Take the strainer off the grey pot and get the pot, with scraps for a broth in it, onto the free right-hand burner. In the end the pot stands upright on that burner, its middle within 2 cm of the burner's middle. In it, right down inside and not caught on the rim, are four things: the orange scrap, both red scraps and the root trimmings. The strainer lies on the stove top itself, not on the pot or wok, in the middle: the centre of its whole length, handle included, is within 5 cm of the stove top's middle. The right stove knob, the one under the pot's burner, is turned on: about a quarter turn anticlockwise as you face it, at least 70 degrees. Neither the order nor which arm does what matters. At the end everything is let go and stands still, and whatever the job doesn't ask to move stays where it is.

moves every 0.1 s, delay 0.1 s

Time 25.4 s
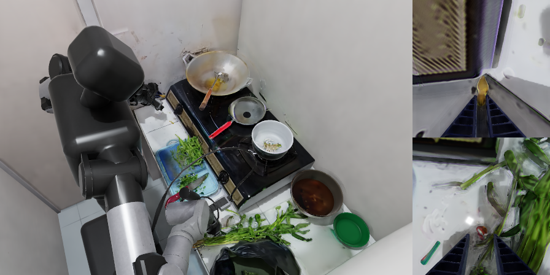C554 R513768338536590525557500418033e476669268 L443760504548568556446573459014e348702445

R502505501 L520503510
R501505501 L517503509
R499504500500500500494 L513503507
R500501499500500500494 L511503505e510502512
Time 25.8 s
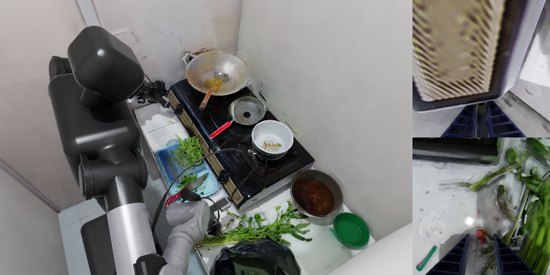C554 R514770338536590525557500418032e475672268 L451761508548567556446573459014e354705452

R500500500500500500488 L506506502e506500509
R500500500500500500488 L503508500
R499500500500500500488 L501508499
R499500500501500500489 L500506499
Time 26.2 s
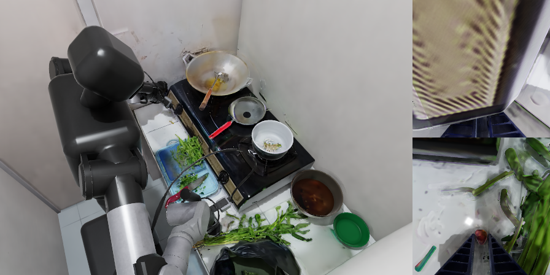C554 R514770338536590525557500418018e475672268 L453763509548568556445573459014e356706454

R499500501501500500491 L497504498
R500500500500500500492 L494502496
R500500500500500500495 L489501493
R500500500500499500495 L485501492
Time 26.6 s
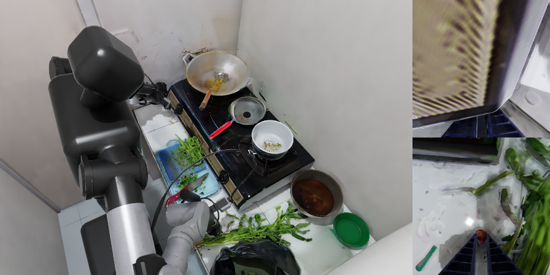C554 R514770338536590525557500418014e475672268 L451764508548567556445573459013e355705453

R500500500500499500504 L482501491
L481501490
L481501489
L480501489
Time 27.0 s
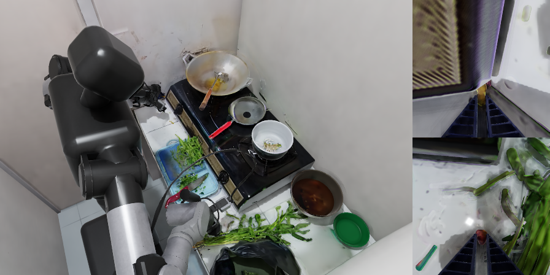C554 R514770338536590525558500418014e475672268 L444764504549567556445573459013e349702448

L480501490
L480501490
L481501490
L481501490
